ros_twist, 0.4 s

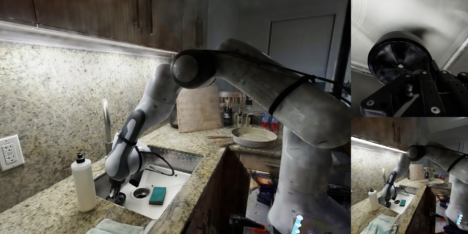R 676 52 -87, 22 10 -97, -41 91 0, 8. Camera 125 546 476, 42 -87 -25, -90 -43 -2

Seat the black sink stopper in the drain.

twist: {linear: {x: 0.000, y: 0.000, z: 0.003}, angular: {x: 0.00, y: 0.01, z: 0.00}}
gripper: {position: 0.000}
